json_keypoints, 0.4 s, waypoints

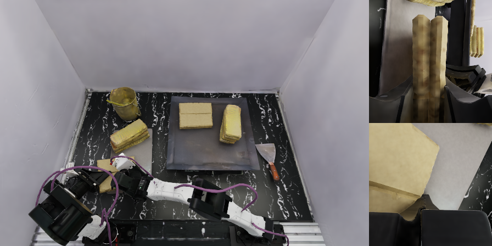R 265 221 26, 78 27 -56, 53 -77 36, 0. L 229 347 66, 84 -49 -25, 9 -32 94, 28. Camera -82 31 985, 53 -2 -85, 0 -100 3
{"right": {"points": [171.1, 189.1, 93.5, 259.7, 228.9, 22.3, 270.2, 213.5, 29.5]}, "left": {"points": [128.6, 405.6, 95.0, 231.5, 339.7, 88.2, 227.2, 355.1, 42.9]}}

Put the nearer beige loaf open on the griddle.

{"right": {"points": [161.2, 175.7, 141.2, 246.6, 215.6, 66.1, 258.5, 198.9, 74.1]}, "left": {"points": [128.5, 405.1, 95.2, 231.5, 340.1, 86.7, 227.4, 354.6, 44.4]}}
